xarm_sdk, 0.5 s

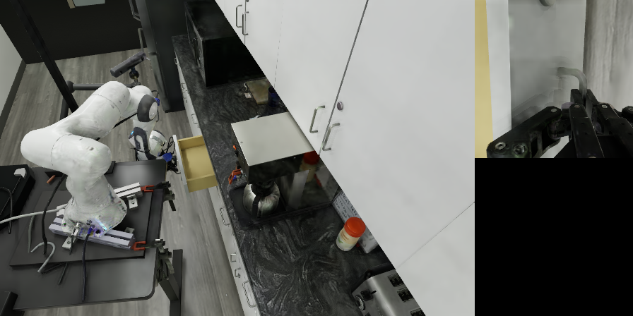R 162 490 -128, 49 -3 -87, -86 -19 -48, 9. Camera 438 -577 1162, 5 66 -75, 100 -8 0
arm.set_servo_cartesian([162.1, 489.9, -127.9, -151.2, -7.2, -81.2])
arm.set_gripper_position(85)

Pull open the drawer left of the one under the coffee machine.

arm.set_servo_cartesian([153.4, 487.3, -123.9, -151.4, -7.7, -81.6])
arm.set_gripper_position(250)
